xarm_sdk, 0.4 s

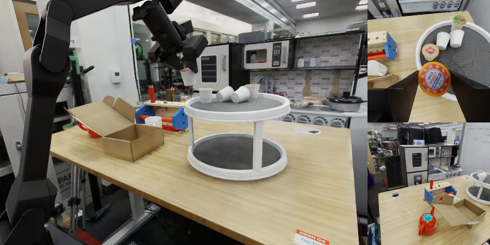R 448 -101 288, 61 -14 -78, -22 -98 0, 45. Camera -94 -424 318, 80 52 -29, 52 -85 -7
arm.set_servo_cartesian([448.0, -100.8, 287.9, 179.7, -38.5, -12.3])
arm.set_gripper_position(440)

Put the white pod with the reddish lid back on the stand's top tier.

arm.set_servo_cartesian([448.1, -117.9, 273.1, 180.0, -35.9, -14.3])
arm.set_gripper_position(379)
